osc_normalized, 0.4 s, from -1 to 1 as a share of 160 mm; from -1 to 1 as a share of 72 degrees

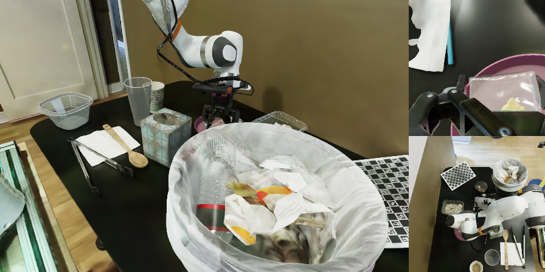R 635 14 24, -34 -25 -91, -18 96 -20, 73. Camera 126 -487 498, 55 62 -56, 76 -64 5

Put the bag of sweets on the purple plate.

[-0.002, -0.003, -0.009, 0.000, 0.000, 0.000, -1.00]
